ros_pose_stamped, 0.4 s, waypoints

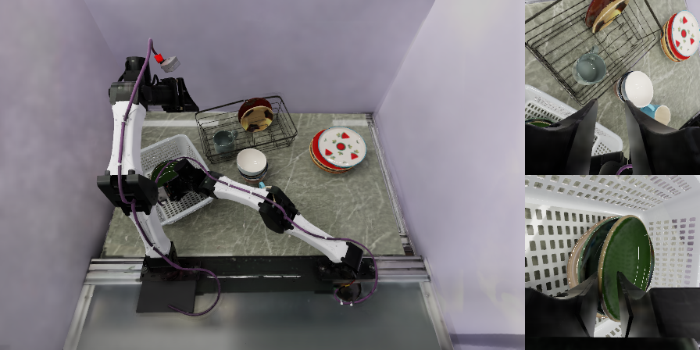R 316 342 63, 13 83 -54, 62 35 70, 22. L 457 224 338, 59 -58 -57, -37 -82 44, 35. Camera -178 3 969, 51 -2 -86, -1 -100 1
right_pose: {position: {x: 0.3158, y: 0.3417, z: 0.0626}, orientation: {x: -0.318, y: -0.816, z: -0.471, w: 0.102}}
right_gripper: {position: 0.0217}
left_pose: {position: {x: 0.4572, y: 0.2240, z: 0.3380}, orientation: {x: 0.880, y: -0.092, z: 0.365, w: 0.290}}
left_gripper: {position: 0.0352}

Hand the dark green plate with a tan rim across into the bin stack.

right_pose: {position: {x: 0.2993, y: 0.3274, z: 0.0495}, orientation: {x: -0.350, y: -0.828, z: -0.414, w: 0.145}}
right_gripper: {position: 0.0277}
left_pose: {position: {x: 0.4572, y: 0.2240, z: 0.3380}, orientation: {x: 0.880, y: -0.092, z: 0.364, w: 0.290}}
left_gripper: {position: 0.0358}
